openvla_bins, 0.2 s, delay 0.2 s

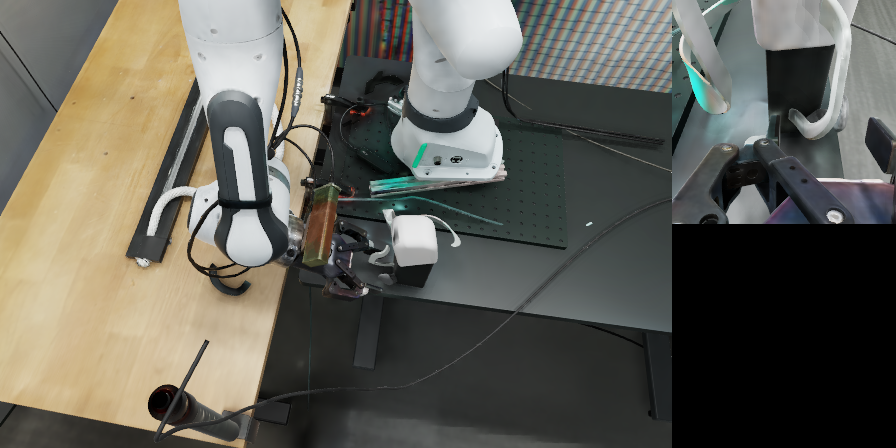R 77 87 897, 87 32 37, -14 88 -45, 67. Camera 887, 0 -45 -89

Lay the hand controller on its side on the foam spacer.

128 128 128 128 128 128 190
